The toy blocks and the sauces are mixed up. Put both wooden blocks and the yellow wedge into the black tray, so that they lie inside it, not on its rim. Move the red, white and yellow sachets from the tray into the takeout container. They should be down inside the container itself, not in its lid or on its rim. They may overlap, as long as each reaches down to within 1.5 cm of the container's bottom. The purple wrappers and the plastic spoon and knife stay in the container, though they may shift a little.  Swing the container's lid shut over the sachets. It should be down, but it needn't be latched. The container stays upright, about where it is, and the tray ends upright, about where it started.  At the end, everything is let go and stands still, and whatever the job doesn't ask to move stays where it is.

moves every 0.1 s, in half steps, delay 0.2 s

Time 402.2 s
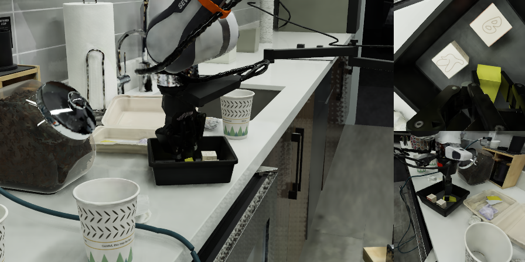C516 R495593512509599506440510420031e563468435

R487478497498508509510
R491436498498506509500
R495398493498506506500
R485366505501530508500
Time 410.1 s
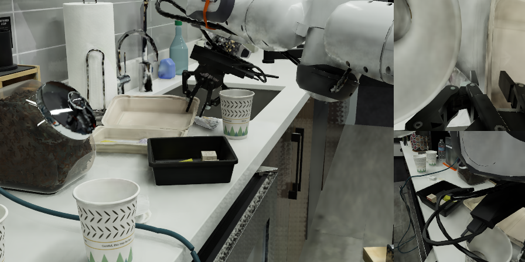C516 R498586594464593508407463504032e561524475

R500500506502500501480
R500502503502500501489
hold
hold
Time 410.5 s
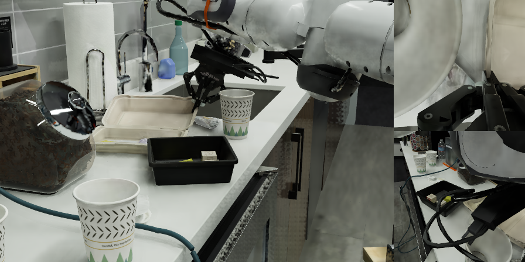C516 R498586595463592509407462504002e561524475

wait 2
R500492500503500500498
R501480498504500498498
R501464496514500496498
R501448493521502494498
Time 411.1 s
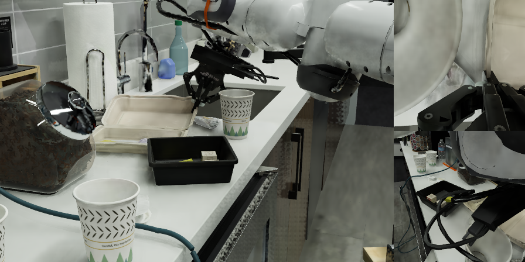C516 R498586596462592510408462503002e559523474

R498436485531502492498
R498430475539502492498
R502432467545502491498
R507436461548504491498
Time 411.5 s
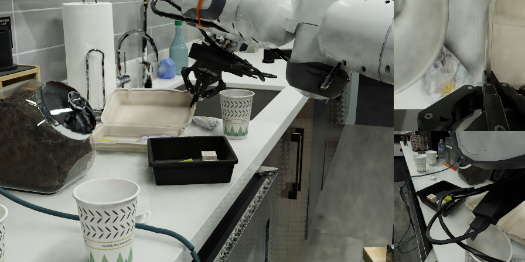C516 R497581598464591520407464498002e553521468

R514440457549504493498
R520442453552504492498
R521442452552502492498
R524442452550502491498
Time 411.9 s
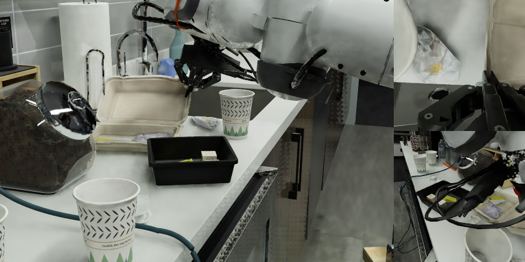C516 R494574596468585543405470490002e540518451

R522444453552502490498
R521446455553502488498
R517450454553502488498
R514452454553502488498
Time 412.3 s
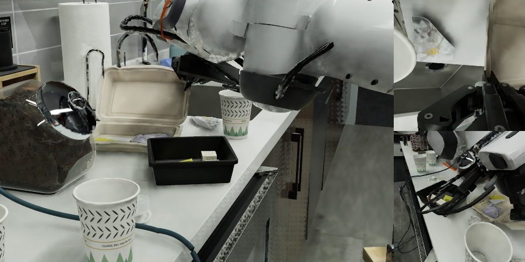C516 R494568590471571564404476483002e531519434

R513452455550502488498
R509454457549502490498e487532430
R507456461546502490498e490532441
R503458463543500490498
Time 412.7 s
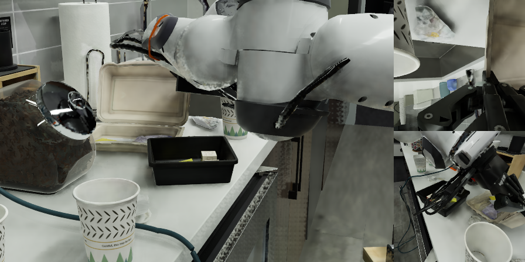C516 R494564585474554580403485479002e528525422

R500464463540500490498
R499466462540500490498
R496466465540500490498e502568462
R493462465538498490498e505570464
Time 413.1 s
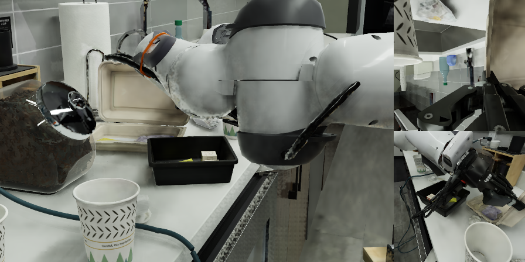C516 R494562580477537590403493478002e527532415

R490462472531498492498
R485462481524496494498
R485464487518496495498
R484464491514496496498e501508493
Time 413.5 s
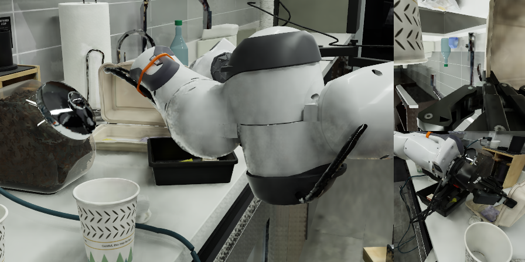C516 R495562576478524595402499478002e527542411

R485464492511496496498e498494496
R484464494507496498498
R483464495504496498498
R483464495
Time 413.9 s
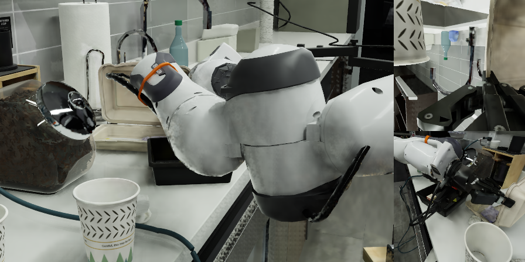C516 R496562575478519596403502478002e528547410

R483466495
R484470494
R488478495
R493486496
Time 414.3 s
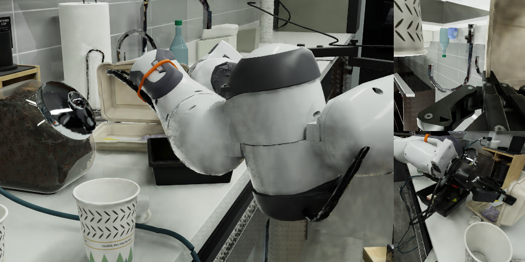C516 R495560575478518596403504477002e528546410

R497494497
hold
R501504498
R503508500
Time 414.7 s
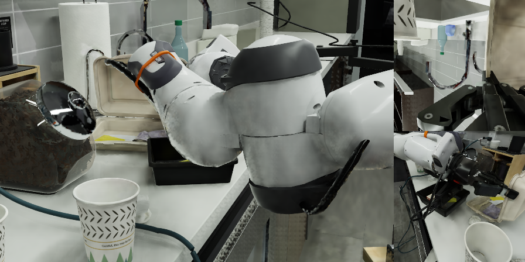C516 R493557574477517596403503476002e527544410

R503510500
R503508500
R503506500
hold
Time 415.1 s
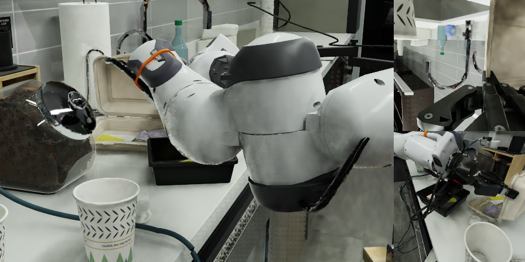C516 R493557574477518596403503476002e527543410

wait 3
R500504500
R500508500
R500514500
R500518500
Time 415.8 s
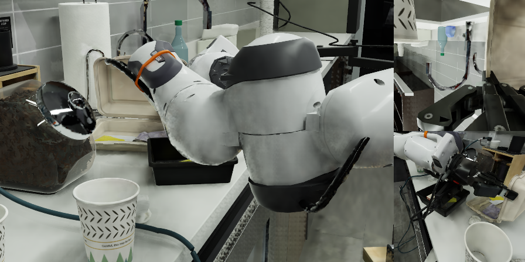C516 R493558574477518596403503476002e527543410

R500520500
R497518500
R497514500
R496510502
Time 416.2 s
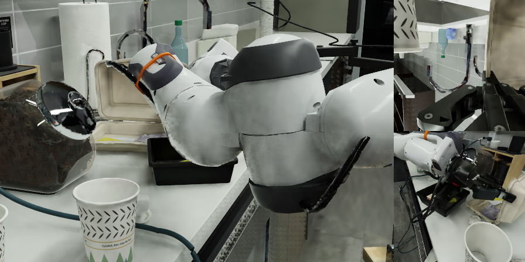C516 R494560574477519596403502476002e527544410

R496506502
R497504503
R497504503504500498514
R497504503504500498507
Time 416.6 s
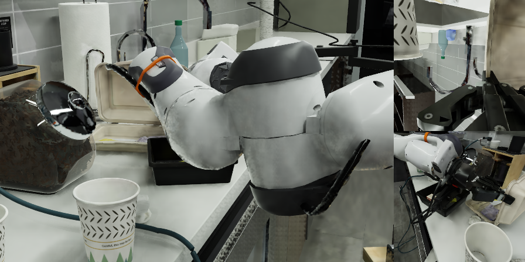C516 R494561574477519595403502476002e528545410

R497504503504500498505
R497502503
R499498504503500500540
R499492504502500501540
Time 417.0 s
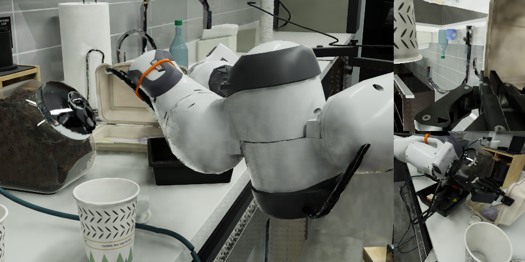C516 R494562574478518596403503477009e528546410

R496482502497492500540
R493476499494484500540
R487476502485466492540
R486478504479454484540
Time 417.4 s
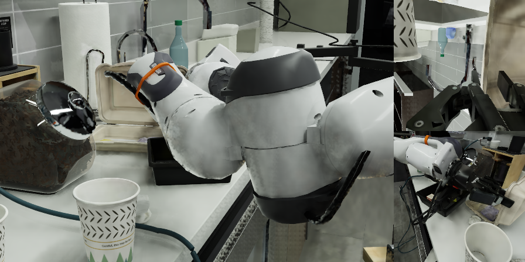C516 R493561574476518596403504475035e528547410

R483482504467446471537e487388502
R482484503458444463528e488340526
R475488507447444454519
R467484511439442454510
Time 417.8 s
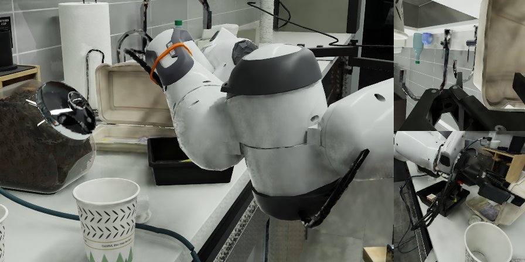C516 R489559577460529587411509455071e528544411

R461482511435446456500e523324613
R458486511435452456500e537358634
R456500501439460460500
R454514492441468464500
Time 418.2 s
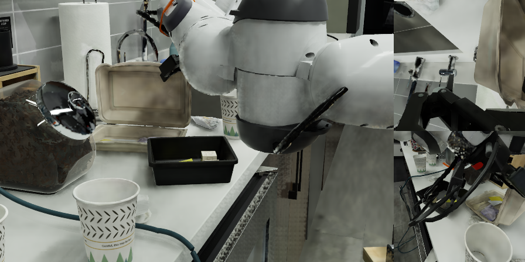C516 R486558580453562563428515432086e528527422

R461536474450480469500
R468552461459490474500
R474544442470496482500
R474530427480500490500
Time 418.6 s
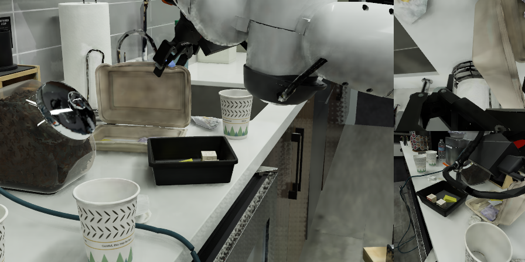C516 R481558580458582538442508419086e533516438

R480518416485502492500
R487512406488504495500
R497514394488504495500
R504514386490504496500
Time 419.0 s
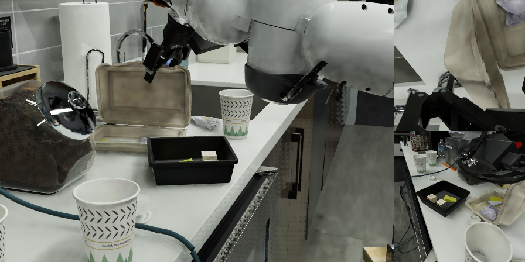C516 R475561574461586532445506417086e533516438

R509524383490504496500
R511532382490504496500
R513544389490504496500
R516550397491504498500
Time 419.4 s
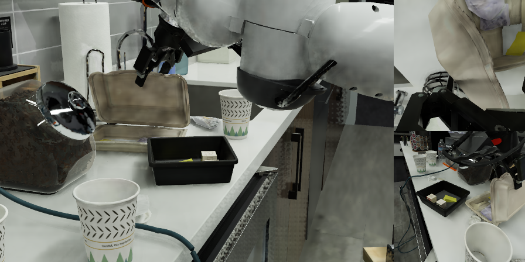C516 R471561562461587531445505417086e530516427

R520552414493504496500
R521554428495504496500
R521546449495504496500
R520536465495502496500
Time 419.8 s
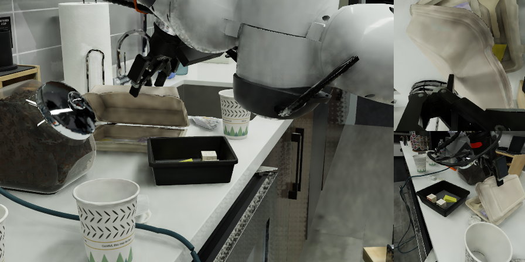C516 R470565550461587530444504417086e528516415

R521526476494502498500
R519522482493502499500
R516520482494502500500
R514518481
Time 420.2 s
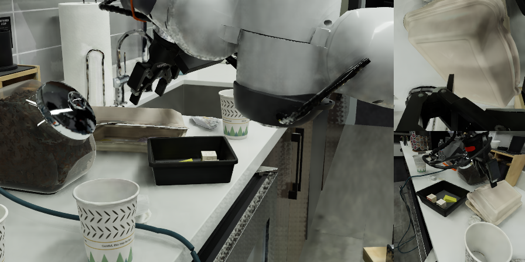C516 R471568547462588530444504418086e528517411

R512516481
R505510483
R501502487
R500496494
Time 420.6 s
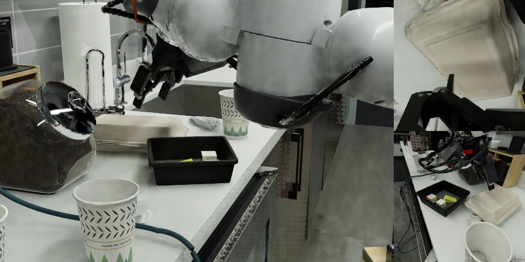C516 R473570545463588530443503418086e527517410

R500494497
R502494501
R502496501
hold
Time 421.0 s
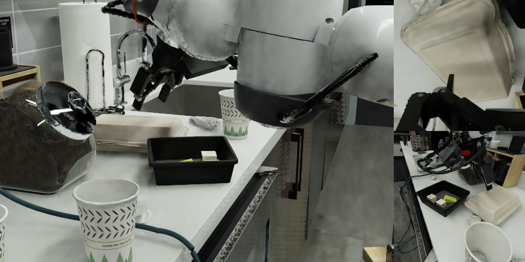C516 R473570544463588529443502418086e528516409

hold
R500502503
R500502503
R500502503
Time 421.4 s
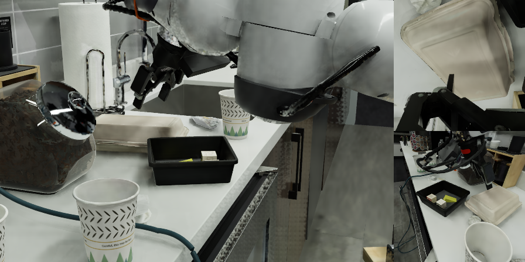C516 R473570544462588528443502418086e528515409

R499502504
R499502504
R499502504
R499500504
R503494500
R505486497
R513464485
R520440475
R526422461
R528414447
R525430447
R520448453493500502500
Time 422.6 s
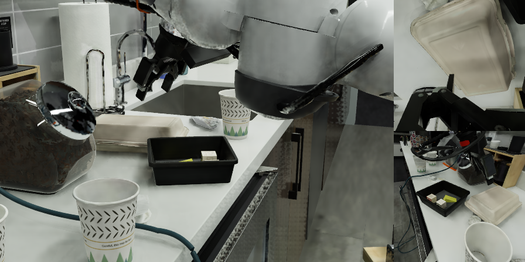C516 R475563543464588531443505418086e528513407

R513470464493500502500
R508484473
R506492478
R504492480
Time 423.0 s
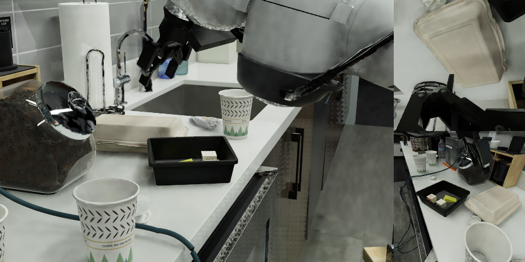C516 R477556540463588530443504418086e529509404

R503492479
R502490483
R501492487
R501496493
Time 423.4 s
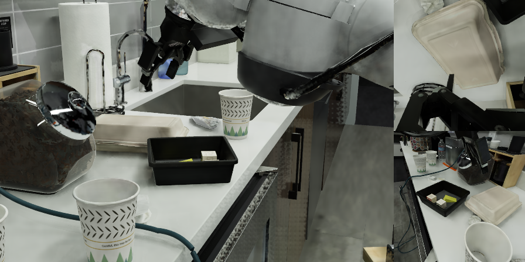C516 R478556538463588529443503418086e530509403

hold
hold
hold
hold
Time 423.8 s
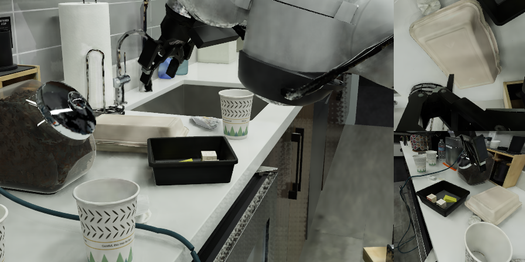C516 R478555537463588528443502418086e530508402

hold
hold
hold
hold
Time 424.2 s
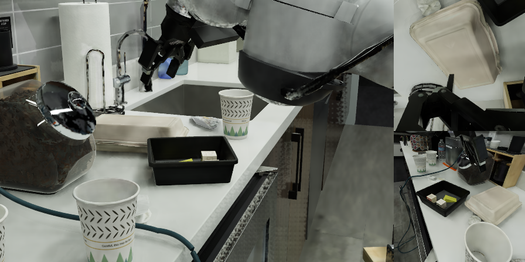C516 R478555537463588528443502418086e530508402

hold
hold
hold
hold
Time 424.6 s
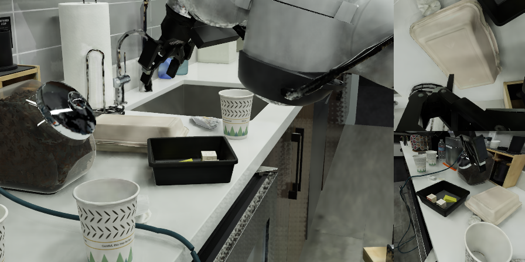C516 R478555537463588528443502418086e530508402

hold
hold
hold
hold
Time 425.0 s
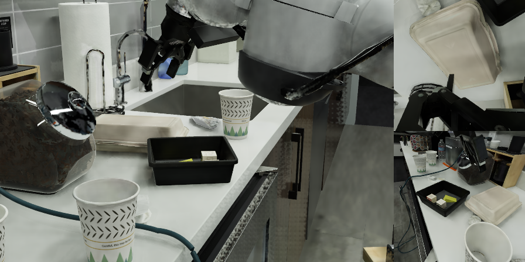C516 R478555537463588528443502418086e530508402

done
